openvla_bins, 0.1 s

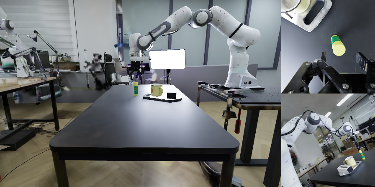R -40 -115 1202, 1 98 22, -94 9 -33, 65. Camera 289, -1 -98 -22

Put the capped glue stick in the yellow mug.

128 134 129 128 128 128 198
